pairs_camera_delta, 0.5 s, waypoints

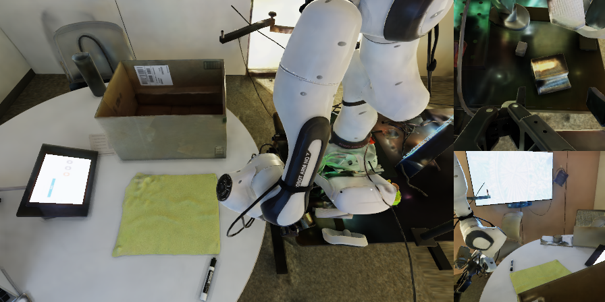R 232 224 747, 70 40 59, 4 80 -60, 66. Camera 812, 0 -60 -80

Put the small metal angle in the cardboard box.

position x=+42 y=+6 z=+15 rotation rx=-0.2 ry=-1.0 rz=-0.2 grip=+1
